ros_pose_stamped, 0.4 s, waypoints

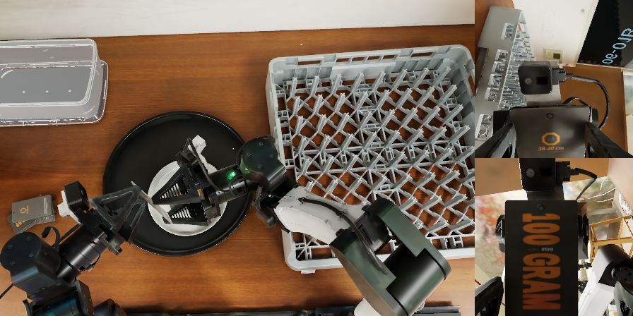R 200 126 239, -36 93 3, -15 -3 -99, 78. L 216 174 246, 72 -69 -9, 13 0 99, 49. Camera 23 -7 900, 37 1 -93, -3 -100 -2
right_pose: {position: {x: 0.1995, y: 0.1259, z: 0.2388}, orientation: {x: -0.693, y: -0.074, z: 0.184, w: 0.694}}
right_gripper: {position: 0.0783}
left_pose: {position: {x: 0.2159, y: 0.1741, z: 0.2465}, orientation: {x: 0.666, y: 0.320, z: 0.239, w: 0.630}}
left_gripper: {position: 0.0486}

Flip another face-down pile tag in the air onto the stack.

right_pose: {position: {x: 0.2016, y: 0.1306, z: 0.2445}, orientation: {x: -0.690, y: -0.070, z: 0.170, w: 0.699}}
right_gripper: {position: 0.0784}
left_pose: {position: {x: 0.2126, y: 0.1714, z: 0.2409}, orientation: {x: 0.670, y: 0.313, z: 0.234, w: 0.631}}
left_gripper: {position: 0.0460}
